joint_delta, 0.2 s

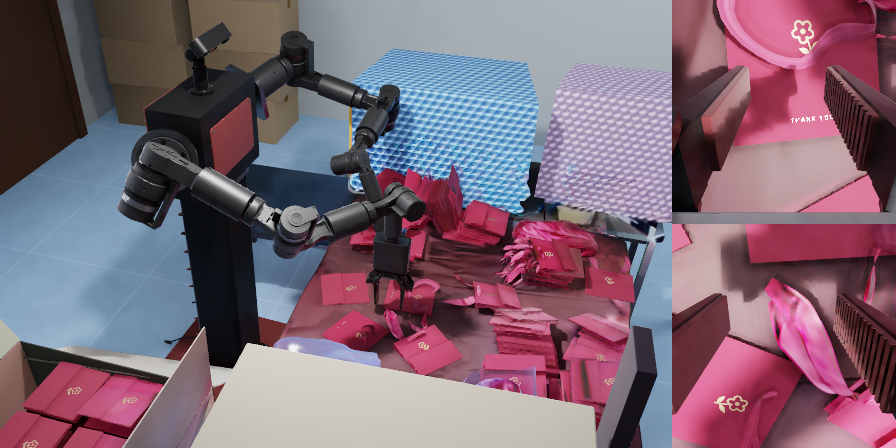R joints -23 75 48 -54 58 94 -44, 521 -102 52, 0 0 -100, 100 5 0, 63. L joints 9 75 -3 -86 -52 68 -107, 525 26 62, 43 -16 -89, 3 -98 19, 47. Camera 866 -1473 1280, -28 77 -56, 94 34 0

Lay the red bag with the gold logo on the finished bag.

R485474499452512511531501 L491512499508491499513501
